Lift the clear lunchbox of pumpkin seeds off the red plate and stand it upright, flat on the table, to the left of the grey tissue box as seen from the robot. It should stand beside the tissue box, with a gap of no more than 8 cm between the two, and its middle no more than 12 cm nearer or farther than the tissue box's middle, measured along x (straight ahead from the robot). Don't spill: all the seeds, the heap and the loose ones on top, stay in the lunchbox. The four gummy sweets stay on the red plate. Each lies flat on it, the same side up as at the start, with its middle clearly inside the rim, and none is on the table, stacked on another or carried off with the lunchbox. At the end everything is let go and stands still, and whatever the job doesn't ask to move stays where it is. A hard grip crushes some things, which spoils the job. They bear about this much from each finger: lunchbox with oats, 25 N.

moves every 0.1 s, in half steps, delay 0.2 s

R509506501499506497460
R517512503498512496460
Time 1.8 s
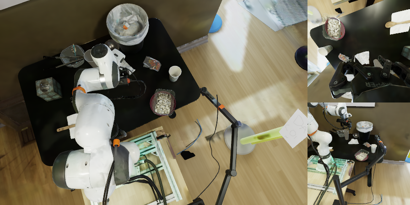C572 R452754366502599511401504485088e461645249

R536528506495526492460
R556540509492536486460
R570550516492544483468
R574552521491548480478
R574552528491550480487
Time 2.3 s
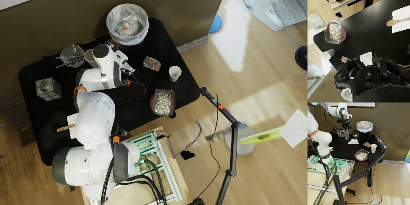C572 R456758365506600508400506497051e461645251

R572550532491550480500
R574550533491550480500
R575550531490550479500
R576550529490550479500
R574550528488550478500
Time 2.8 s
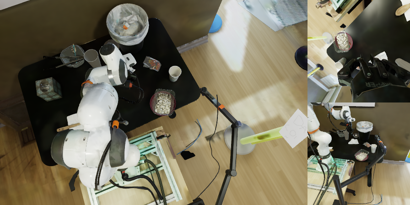C572 R467767366516599499404516523033e458644262

R576550526488550478500
R576550526488550478500
R577550525488550478500
R579550524488552478500
R582548524488552478500
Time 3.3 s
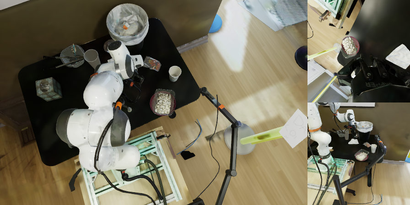C572 R480776369524596487417527550033e458647278

R584548525488552478500
R584548525487550480500
R583550526485550479500
R581550525485550479500
R578552526487552480500
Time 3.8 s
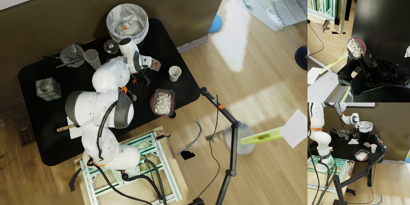C572 R492786371527592473440538570033e460653294

R574552525488552481500
R569552525488554481500
R567552526487554483500
R561548524488550485500
R547538523490540489500
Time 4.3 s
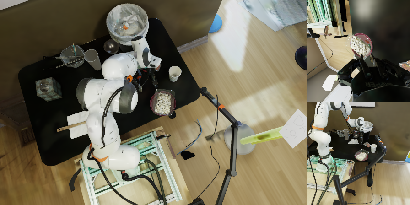C572 R508796373528586457471550582033e463664310

R540532523492534490500
R532524520494530491500
R527520517495528492500
R524516515496526495500
R520512513496522495500
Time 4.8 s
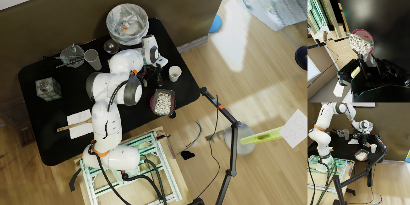C572 R516804375524582448493555583033e465675321

R514508511497518498500
R512508510497518498500
R511508509497518498500
R512508510497518498500
R511506509497516498500
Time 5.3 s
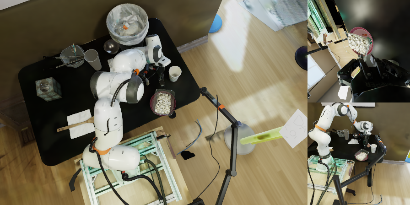C572 R520806376522580444502557582033e467680324

R507504507497512498500
R503500507498510499500
R500498507497508501500
R498496506499508502500
R498496506499508502500
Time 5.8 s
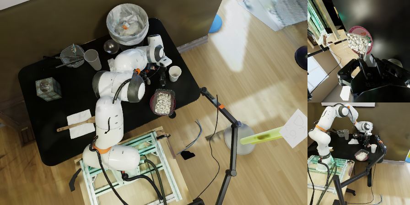C572 R522808376521579443506557582033e468683326

R500496504500506500500
hold
hold
hold
hold
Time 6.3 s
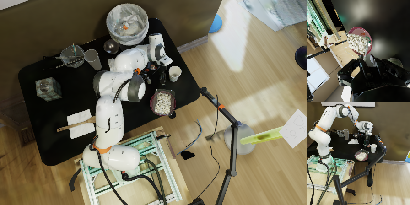C572 R521807377519579442509558581033e468684327

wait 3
R504514490
R506526483
R513550468497500501500
R518572457
R518576460
R517568466
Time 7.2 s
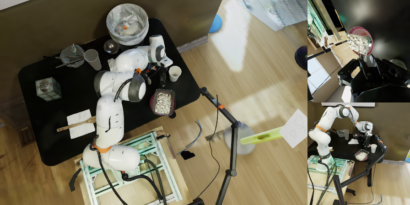C572 R522810374518578440510559580033e469686328

R513556473
R507540481
R504530486
R501520491506498499478
R500512496506498499478
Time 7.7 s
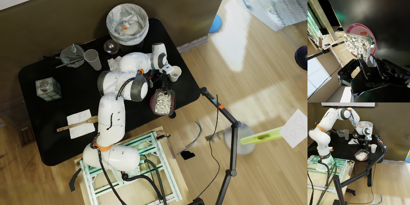C572 R525821368518577438510561579033e470690330

R499508497504498500482
R501506498504498500492
R499506497
R501504498
hold
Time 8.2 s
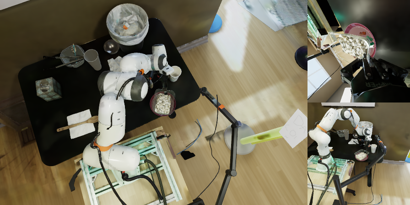C572 R525823368518577438510561579012e471691330

hold
hold
hold
hold
R496488500
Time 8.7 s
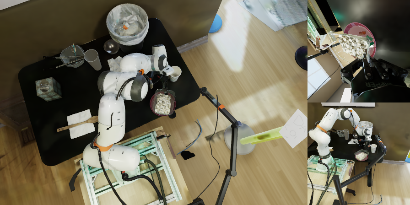C572 R526823368518578440510560580012e471690330

R496474500
R497452501506498499500
R497428501511498498500
R497418498514500497500
R497414493515500498500
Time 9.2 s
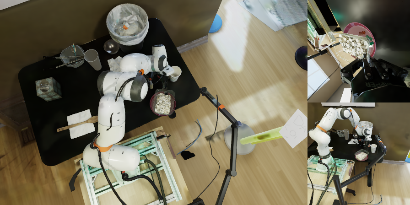C572 R526822368518579442510557581012e470688328

R498434489509500496500
R497454486
R500472486
R502482489
R504486493496498495500
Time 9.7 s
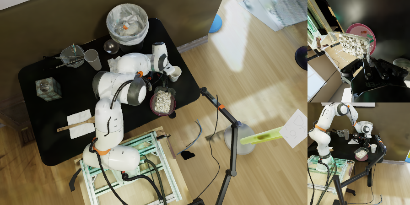C572 R525813369518584449510550586012e469678323

R507486497
R506486499
R504488498
R502490497
R500494496
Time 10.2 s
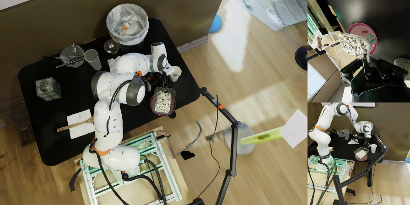C572 R525812368520584449510550586012e468677322

R499496494
R498498496
hold
hold
hold
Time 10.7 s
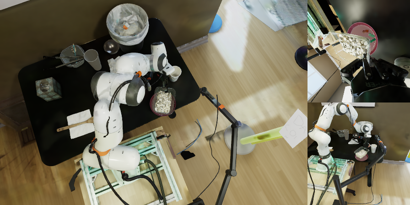C572 R525811368520583449510550586012e468677322

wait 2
R485500502500494500500
R468500501500490500500
R440502498500480500500
R416502494502474501500
R403504493502470501500
R399506491503468502500
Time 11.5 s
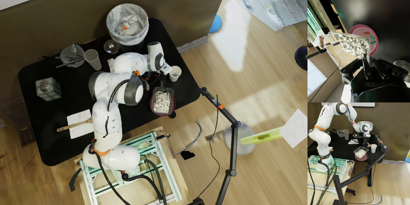C572 R521810368523582448506552585012e466675321

R400506489505466503500
R403508488508466503500
R428506490508474503500
R428506490507474504500
R424506490507472504500
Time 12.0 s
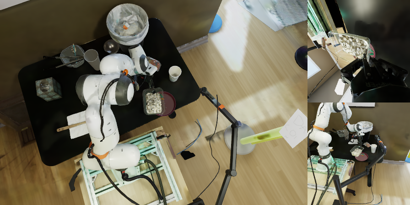C572 R504811366533581452490554584012e458671318

R415506489507468504500
R428506490505476503500
R424506490505474503500
R421506490507472504500
R412508489506470506500
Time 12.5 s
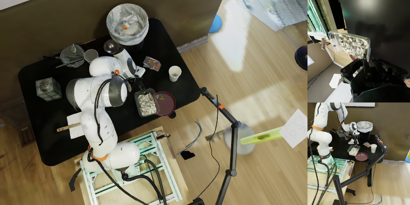C572 R488811364542581458475554580012e451666313

R426508489506476506500
R422506489504474505500
R420506488504472505500
R411508487504468505500
R426508489506476506500
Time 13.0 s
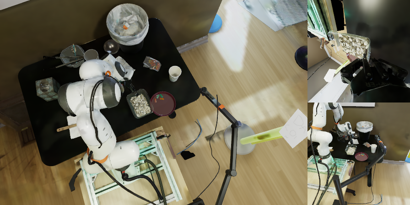C572 R474811362548581466461554575012e446664309

R423508487506474506500
R421506486504472505500
R411506484504470505500
R426506486504476505500
R421508486503474507500
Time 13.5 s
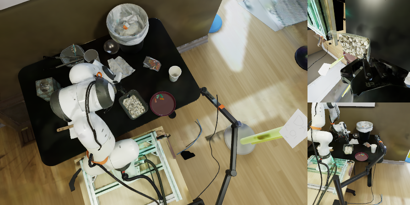C572 R460811359554581475449554566012e441662306

R420508485503472507500
R410508481503468507500
R425508484503476507500
R422508481503474507500
R420508480501472506500
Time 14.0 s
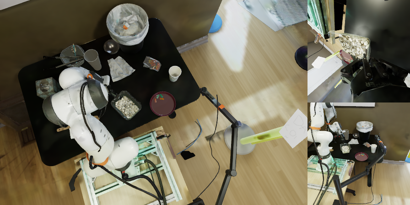C572 R445811356557581485438555556012e436661302

R410508478500468507500
R426508482500476507500
R423506480500474507500
R421506479501472506500
R412506475501468506500
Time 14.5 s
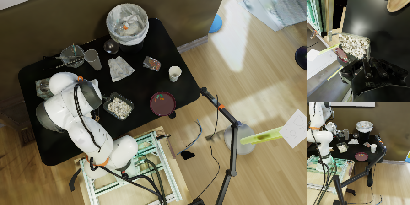C572 R432812352559581494430555545012e431660299

R430506477501474506500
R426506475500474507500
R423506472498472506500
R412506471498468506500
R431506478498476506500
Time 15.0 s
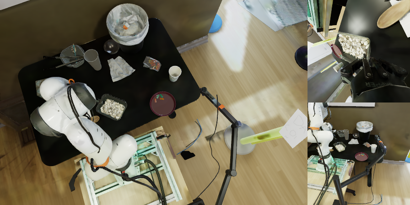C572 R418812348559581506422555531012e427660296

R427506477498474506500
R422506477500470504500
R412506475500466504500
R401506470498464506500
R395508467497462505500
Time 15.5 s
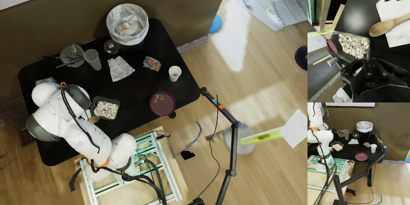C572 R405812343557581516418554517012e423660292

R399508469497464505500
R399510469496462502500
R401512470496460502500
R404516472494462501500
R403518470493460500500
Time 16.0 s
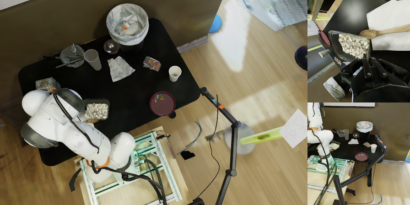C572 R388810336550581530415553498012e419660288

R402520469492460497500
R407522472492462497500
R404522468492460497500
R403522467492458497500
R410520469492460497500
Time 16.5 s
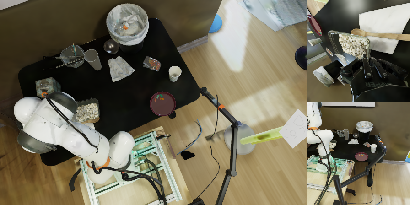C572 R372810330541581541418552479012e415661285

R407520467494460498500
R404522465494458498500
R413522469492462497500
R408524466492458497500
R405524463492456497500
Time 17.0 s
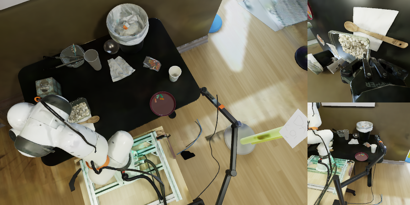C572 R359810325532581550424553462012e411663282

R414526467492460497500
R408528463489458498500
R402528460489456498500
R415528465489462498500
R411526465491458499500
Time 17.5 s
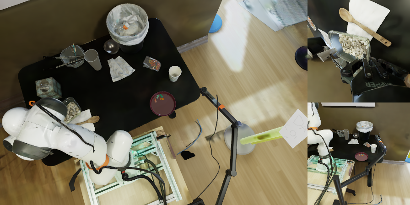C572 R344809319519580557438555444012e407665280

R404528461492454497500
R419526468489460498500
R414528464490458496500
R406528462490452496500
R422526467492462497500
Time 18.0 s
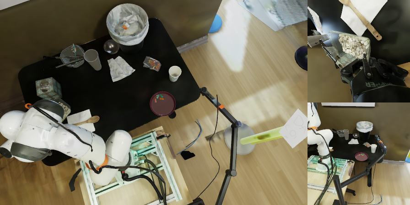C572 R330809314506580560453555431012e404667279

R415528465492458497500
R408528463490452496500
R423526468489462498500
R419526470490458496500
R415526470492452497500
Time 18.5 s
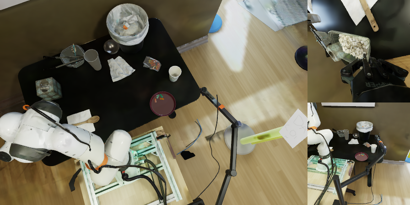C572 R317809310492580560471555422012e401669278

R408528473492444497500
R411530477492442497500
R421532490490440496500
R431532501490440496500
R434536529490446496500
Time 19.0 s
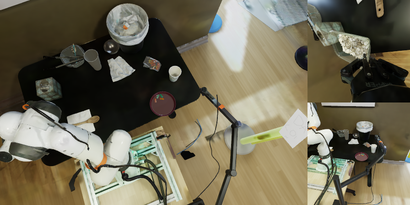C572 R304809306475580555496556417012e399672280

R435540551492454497500
R433544564492458497500
R447546573492462497500
R461548577492464497500
R472546574491468499500
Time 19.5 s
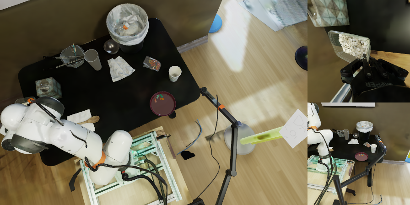C572 R295811314463580546519556419012e397677286

R477542559491474499500
R481540545491478499500
R482538532493480500500
R483536523492480502500
R485534516492482502500
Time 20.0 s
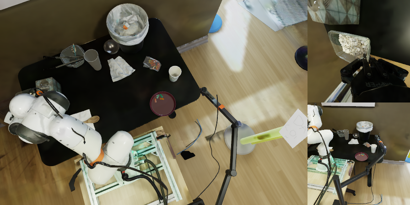C572 R293816328459581541530555422012e397684294

R487530513492486502500
R487530509492488502500
R490530505492490502500
R491530504492490502500
R492532505492490502500
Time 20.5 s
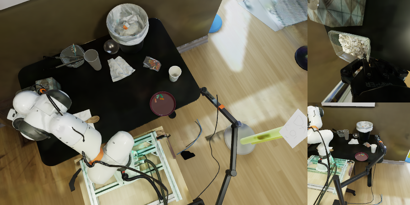C572 R293819334457581539534555424012e396688298

R491530504492492502500
R491526499490492501500
R490522496489494502500
R490520494489494502500
R491518492492494502500
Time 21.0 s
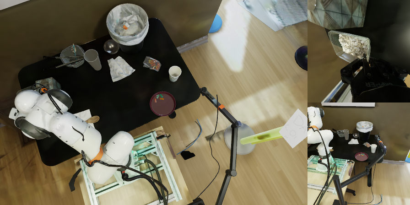C572 R293821336457581539535555424012e396690299

R491518492492494502500
R491518492492494502500
R493516493492494502500
R495512497494494501500
R496506500
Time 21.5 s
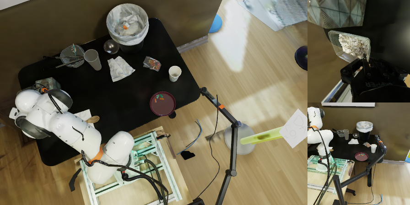C572 R292822335456582537535554423012e395691299

hold
R497496498
R499496497
R500496496
R500498496
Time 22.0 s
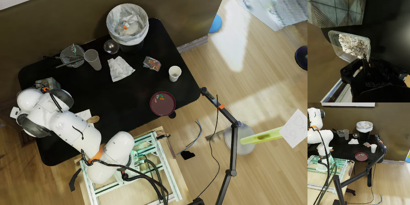C572 R292824335455582534537552423012e395693301

R500498496
R500498496
R500498496
R502498497
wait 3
R502498501
R502502501
R500506500
R500508500
R500512500
R500512500
R500512500
R500512500500504500522
R499512502500504500522
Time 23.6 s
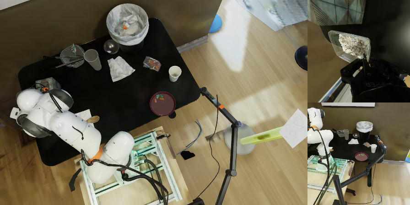C572 R292824334454582534538553424012e395693301

R499512502500504500518
R499512502500504500509
R499510502
R497506501
R496502502
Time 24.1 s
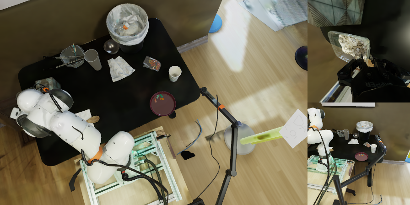C572 R292825334455582534537552423033e395693301

R496500502
hold
hold
hold
R505492496
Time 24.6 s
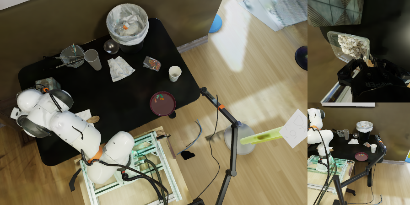C572 R291825335455582535536552423033e395694301

R510484492
R522458483
R538434474
R552412467
R567398462
R566408466
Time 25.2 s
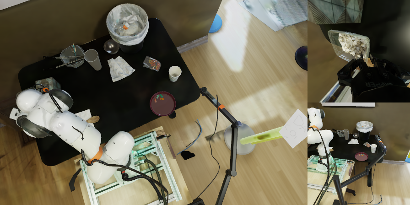C572 R291823333454582534536553423033e395692300

R563426471
R554452478
R546472484
R538484489
R532490494
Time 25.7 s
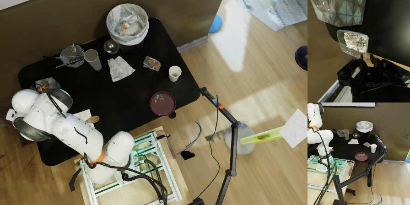C572 R296810329453581535536554424033e401680296

R528490497
R523488498
R516488501
R509492501
R504496500
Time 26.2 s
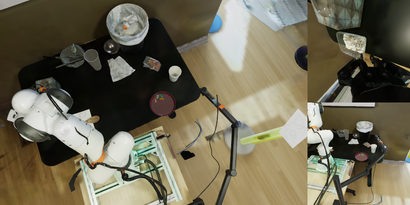C572 R300810328454582535537553423033e402678295

hold
R498504499
R496504500
R496504500
R496504500
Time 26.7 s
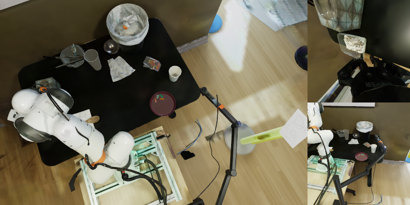C572 R301808328455582535536553423033e403676295

R496504500
R496504500
R496504500
R496504500
R496504500
R496504500
R496504500
R496504500
R494504501
R494502501
R494500501
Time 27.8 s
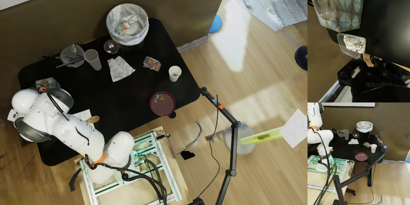C572 R301809328455582535536552423033e403676295

R494500501
hold
hold
